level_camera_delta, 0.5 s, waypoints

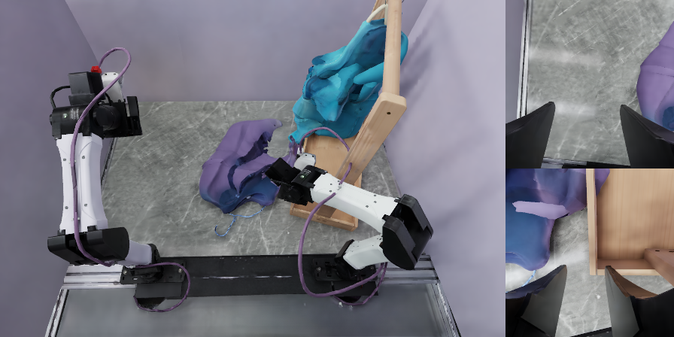R 142 853 413, 15 83 53, 96 1 -29, 42. L -353 624 505, -7 73 68, 99 0 11, 71. Camera 956, 1 86 52, 100 -1 0

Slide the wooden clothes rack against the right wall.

R510541514495495497491 L500500501500499500501
